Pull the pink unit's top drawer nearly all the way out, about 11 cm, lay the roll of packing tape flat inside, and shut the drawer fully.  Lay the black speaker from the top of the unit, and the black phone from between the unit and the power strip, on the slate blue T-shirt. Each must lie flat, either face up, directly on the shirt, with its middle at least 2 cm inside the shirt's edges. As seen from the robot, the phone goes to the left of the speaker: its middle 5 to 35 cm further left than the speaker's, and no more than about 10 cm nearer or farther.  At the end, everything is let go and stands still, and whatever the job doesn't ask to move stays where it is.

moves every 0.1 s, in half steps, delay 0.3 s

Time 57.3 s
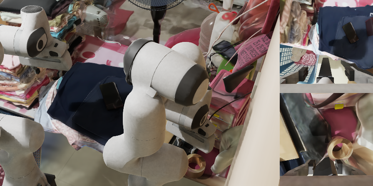C546 R543789454486596476577495436042e514644410 L408735505501600500598499481078e383650391

R511554493495498497500
R509550495495496497500
R506548500495496495500
R507540502495496495500
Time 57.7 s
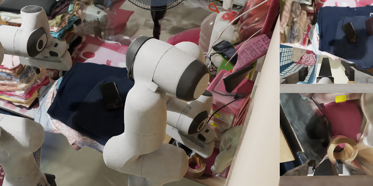C546 R543793452484596477576497435042e515645415 L408735505501600500598499481078e383650391

R505538503495496495500
R507538502495496495500
R507540504495496495500
R507542502495496495500
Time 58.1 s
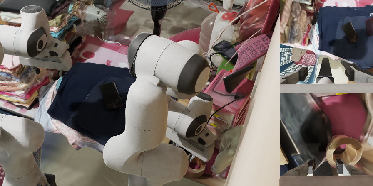C546 R543797451484596477576498435042e516646420 L408735505501600500598499481078e383650391

R509538504495496495500
R511532503495496495500
R514528505495496495500
R514524505496498495500
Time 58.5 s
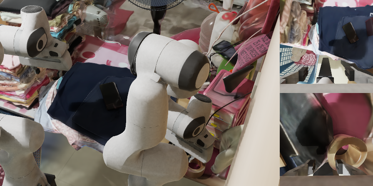C546 R542799451484596477577498436042e516647423 L408735505501600500598499481078e383650391

R514524506496498495500
R514524506496498495500
R511522501495498495500
R510520497493498498500
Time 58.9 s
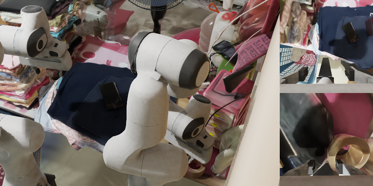C546 R542799451485596478577497436042e516648425 L408735505501600500598499481078e383650391

R507520494493498498500
R502516491494498500500
R500510492
R498504494
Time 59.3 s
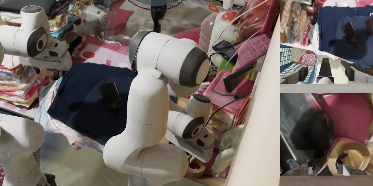C546 R544801452486596477577496436042e517649427 L408735505501600500598499481078e383650391

R498500494
R498500494
R498500494
R498500494500502500494
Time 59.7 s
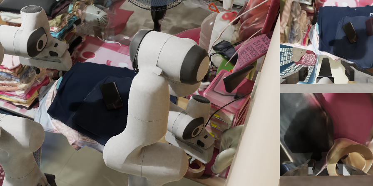C546 R544802452487596475578495437040e517650430 L408735505501600500598499481078e383650391

R498500494500502500494
R498500494500502500489
R499498496500502500489
R499498496500500500489
R499498498500500500492
R498498499500500500491
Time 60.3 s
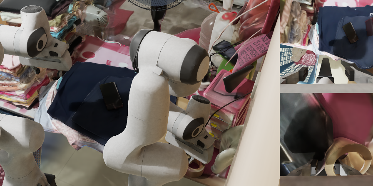C546 R544803452487596475577494437015e517650430 L408735505501600500598499481078e383650391

R498498499500500500492
R498496501500500500495
R498496501500500500495
R497468505500500500495
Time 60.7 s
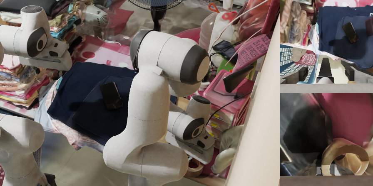C546 R544803452487596475577494437014e517650430 L408735505501600500598499481078e383650391

R496438509501500502504
R497430511
R491406527507500502500
R485390537509498504500
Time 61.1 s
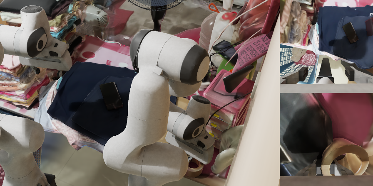C546 R544802450487595473578493437014e517649427 L408735505501600500598499481078e383650391

R483394536509498504500
R478390541509492502500
R474392542509486502500
R469390546508482500500
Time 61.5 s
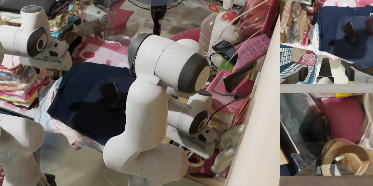C546 R544792453485595473578494438014e515645416 L408735505501600500598499481078e383650391

R473412538506486498500
R473412537505484496500 L529504494504504499500
R471412537503484497500 L558508486508506498500
R469404540503480497500 L586510481510510497500
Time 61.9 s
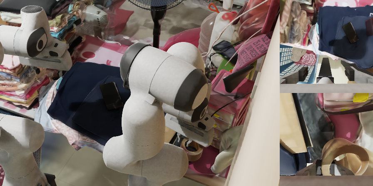C546 R540780459485595474582498443014e512643401 L408735505501600500598499481078e383650391

R475414536503484497500 L580510480511508495500
R475410538506484498500 L583510479513506494500
R473408538506482498500 L585510479513506494500
R470400541504480499500 L593510477514506492500
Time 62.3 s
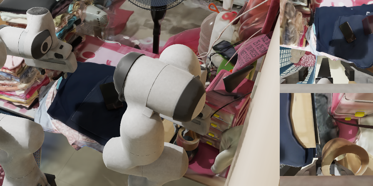C546 R536771463487595473587498451014e509643393 L417736503501600501597499476078e383650391

R472412535504484501500 L577508479513506494500
R476412540504482501500 L579510478512506492494
R480412547505482503500 L582510480512506492494
R482408555505480505500 L592512479514506492489
